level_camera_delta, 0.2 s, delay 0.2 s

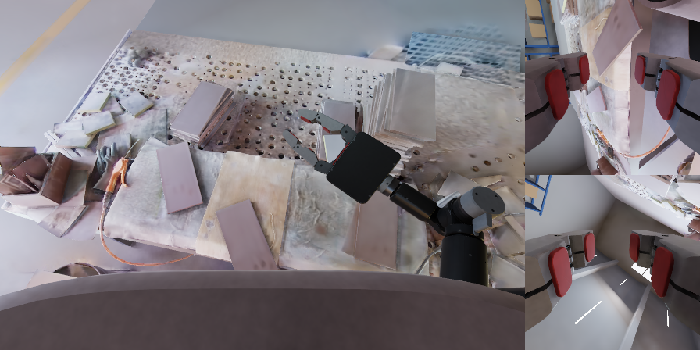R 82 531 438, -75 0 66, -58 46 -67, 54. L -143 676 -21, 26 53 81, -16 85 -51, 68. Base. Camera 805, -1 88 47, 100 1 0

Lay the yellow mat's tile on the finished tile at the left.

R500500500500500500499 L500500500500500500502 B499490478
